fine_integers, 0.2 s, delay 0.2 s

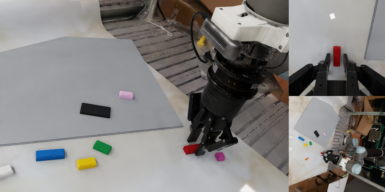R 405 161 22, 0 0 -100, -37 -93 0, 31. Camera 833 290 427, -65 -45 -61, -70 67 25
40515,16088,2189,-30822,5860,73,3086

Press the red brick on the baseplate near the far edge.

40493,16082,1900,-30806,5954,79,2234
